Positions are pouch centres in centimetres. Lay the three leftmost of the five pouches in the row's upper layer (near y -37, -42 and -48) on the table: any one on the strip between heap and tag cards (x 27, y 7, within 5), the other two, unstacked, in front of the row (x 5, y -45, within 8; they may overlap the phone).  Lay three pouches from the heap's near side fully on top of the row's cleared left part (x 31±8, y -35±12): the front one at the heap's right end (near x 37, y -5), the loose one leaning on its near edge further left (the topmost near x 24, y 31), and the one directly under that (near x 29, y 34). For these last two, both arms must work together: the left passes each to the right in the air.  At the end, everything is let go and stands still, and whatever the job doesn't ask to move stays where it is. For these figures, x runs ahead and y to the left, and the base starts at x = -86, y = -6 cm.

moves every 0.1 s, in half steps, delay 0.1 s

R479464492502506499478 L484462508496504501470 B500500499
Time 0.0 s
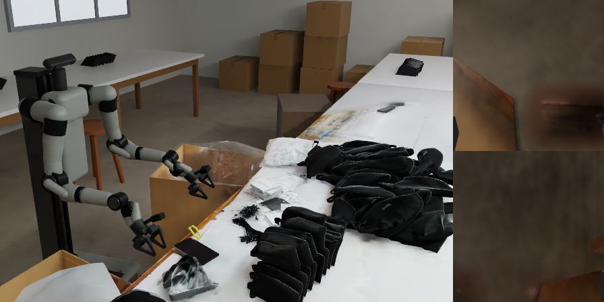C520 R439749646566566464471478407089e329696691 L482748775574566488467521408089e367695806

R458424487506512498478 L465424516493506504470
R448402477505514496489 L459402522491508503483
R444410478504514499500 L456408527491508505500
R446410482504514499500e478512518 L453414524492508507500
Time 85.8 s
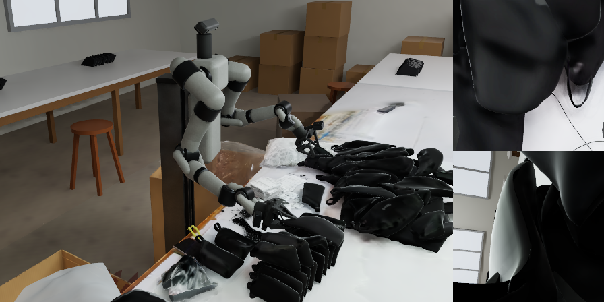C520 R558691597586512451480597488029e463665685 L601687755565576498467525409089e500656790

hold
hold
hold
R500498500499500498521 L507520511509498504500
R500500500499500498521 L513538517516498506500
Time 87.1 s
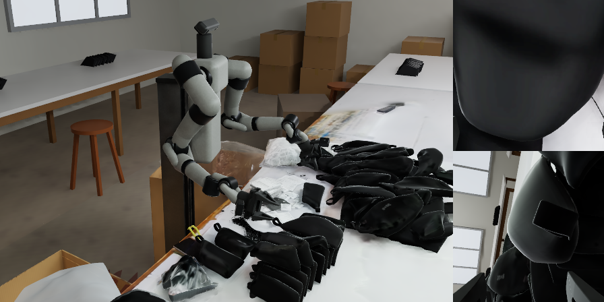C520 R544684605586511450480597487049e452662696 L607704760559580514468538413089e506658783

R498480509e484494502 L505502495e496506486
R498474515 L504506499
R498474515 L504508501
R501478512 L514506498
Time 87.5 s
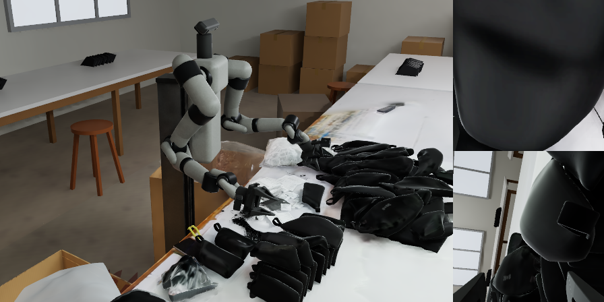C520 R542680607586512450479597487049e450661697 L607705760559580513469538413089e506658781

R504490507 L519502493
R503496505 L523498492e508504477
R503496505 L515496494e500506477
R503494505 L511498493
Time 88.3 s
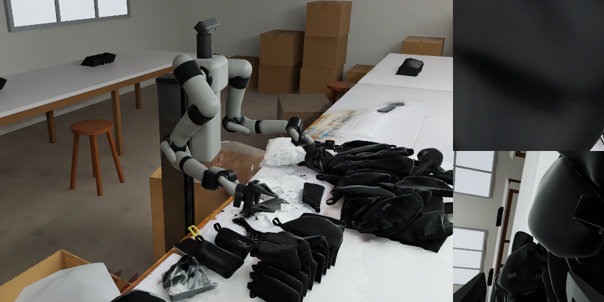C520 R542679608586511450480597487049e449661698 L612706758559580514469538413089e509659777

L505498497
L503498497
L503498497
L503498497
L503498497
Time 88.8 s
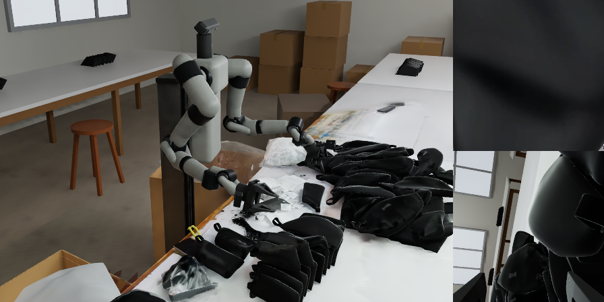C520 R542679608586511451480597487049e449661698 L613706758559580514469538413089e509659776

hold
hold
hold
hold
L500498500500500500460
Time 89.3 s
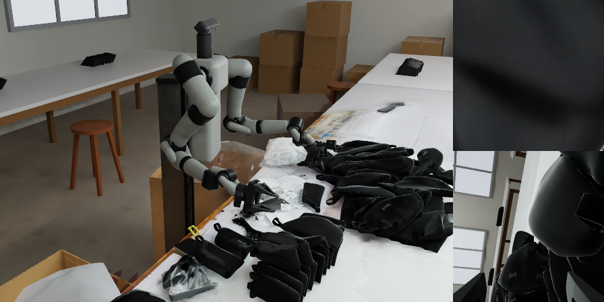C520 R543679608586511451480597487049e449661698 L613706758559580513469538413089e510659776

L500500500500500500460
L498500499498500501460
L498500499498500501460
L500498500498500501460
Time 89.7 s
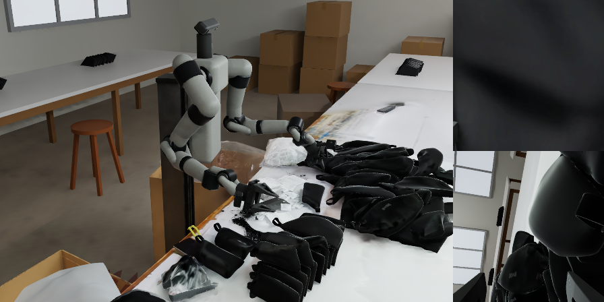C520 R543679608586511451480597487049e449661698 L613706758559579514469538413077e510659776

hold
hold
hold
hold
R506492515501486498520 L474492505
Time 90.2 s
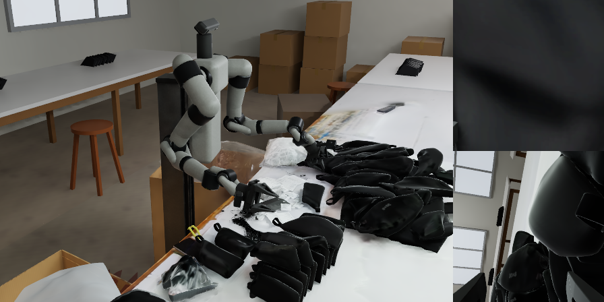C520 R543679608586511451480597487049e449661697 L613706758559580513469538413077e508659777

R513486528501470496520 L449484509
R516488529499464496512 L431480512502502499490
R515492527499466498500e502502467 L425484515502502499490
R512494515499478498500e517504485 L448488514
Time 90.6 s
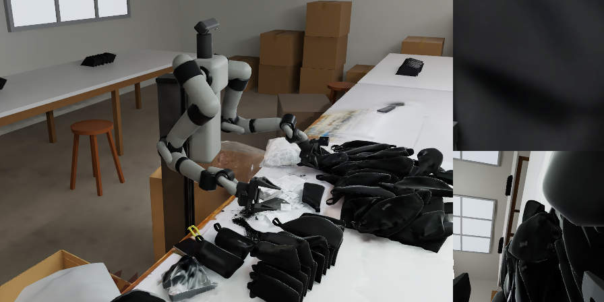C520 R546678615595511472485598485069e446661692 L602702758560579510467536413077e501660781

R512488507499484496500 L478466502502508493490
R511494512501480496500 L499438488500516485490
R512494513499478498500 L503428481499518482490
R519494516499472496500e515504461 L503440470500522484490e494484533
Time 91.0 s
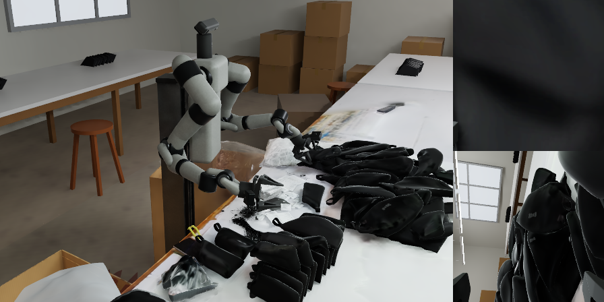C520 R549676618599508485490598484069e448662687 L600693756566575505463538415077e496658786

R523492519500466494500e518504450 L499450457501528487490
R514494505499480496500 L501466473504518491490
R514492507499480498500 L503478472507520496490
R521494515501472496500 L506480461510530497490
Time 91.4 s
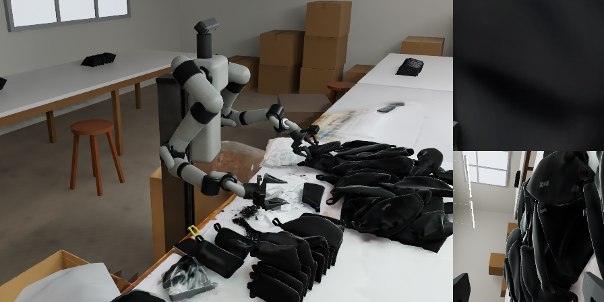C520 R552675622600505504495599484069e450662678 L598688749568573493451539422076e497655793

R529494517499464496500 L509476446511536495490
R532492521498464494500 L510478444511536493490
R532492521501464496500 L510482444509536496490
R530498521501464496500 L512486451511534495490
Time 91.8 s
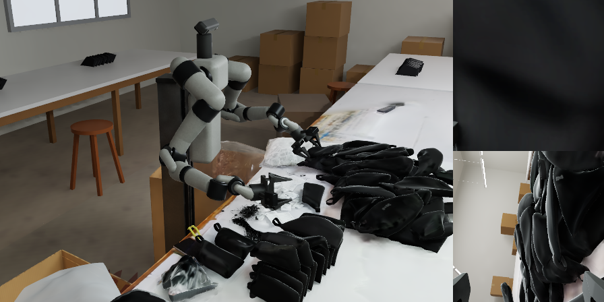C520 R558674627596501528503599485069e452660665 L598685735565573478433542439076e506648799

R531496517499464496500 L511484448511534495490e569446526
R531494517499464496500 L511484446511534495490e571442519
R531492517499464496500 L517480448511534493490
R529492517499464496500 L517480446511534493490
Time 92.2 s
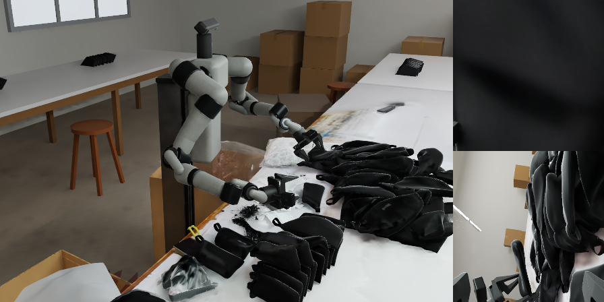C520 R565674633586497552510599488069e458656651 L598684722558574466420545461076e518639802

R516494504498478499500 L515484446511534493490
R504496493498494499500 L515482445509536494490
R498498492 L516482444509536494490
R496504493 L516480442509534494490e553460480
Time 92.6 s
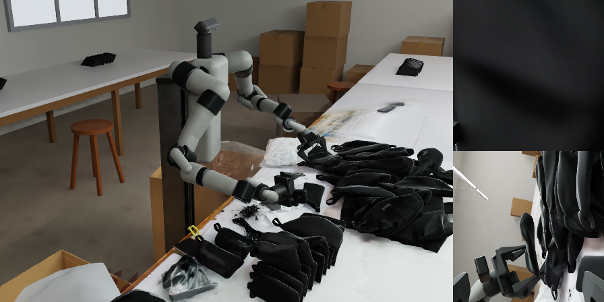C520 R568672634580496560514598488069e462652643 L598683711548576456413547486076e528632801

R498504492 L515480438509534494490e551464474
R498504492 L515478438509534494490
R498500494 L516478436507536494490
L510482435507536496490
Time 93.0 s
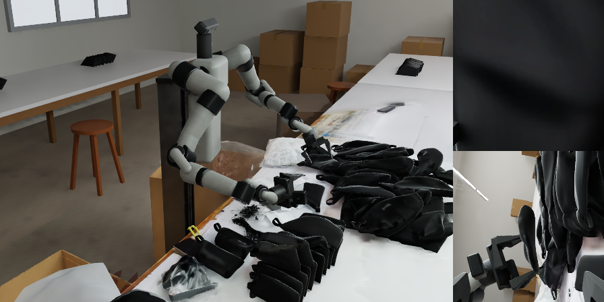C520 R567673634580496560513598489069e462652643 L598682698536579449413547511076e536626795

L513484437507534494490
L510482433507536494490
L510484433507536496490
L510482433507536496490
